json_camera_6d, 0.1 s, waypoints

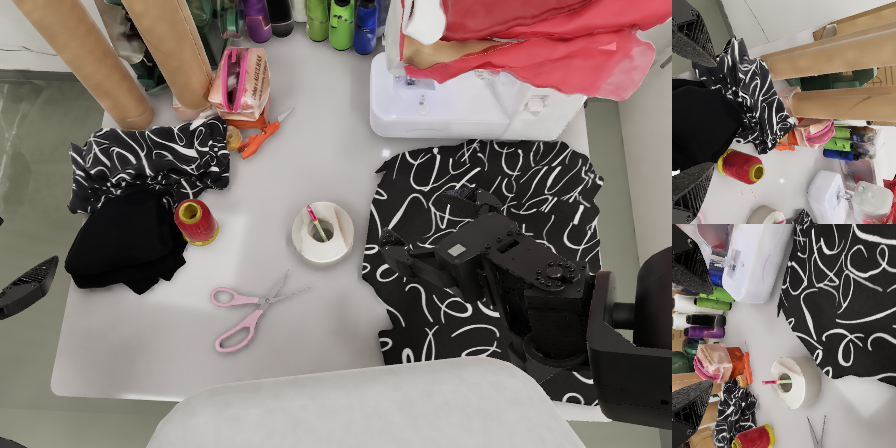R 99 -15 627, -36 -35 86, -85 50 -15, 83. L -400 16 656, 44 -52 73, 85 51 -15, 92. Camera 822, 0 -28 -96
{"right": {"position": [0.099, -0.015, 0.627], "rotation": [0.379, 0.791, 0.480, -0.852, 0.501, -0.153], "gripper": 0.083}, "left": {"position": [-0.400, 0.016, 0.656], "rotation": [0.291, -0.687, -0.666, 0.850, 0.506, -0.150], "gripper": 0.092}}

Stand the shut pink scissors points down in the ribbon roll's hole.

{"right": {"position": [0.158, -0.022, 0.576], "rotation": [0.378, 0.787, 0.488, -0.855, 0.499, -0.142], "gripper": 0.092}, "left": {"position": [-0.400, 0.016, 0.656], "rotation": [0.291, -0.687, -0.666, 0.850, 0.506, -0.150], "gripper": 0.092}}
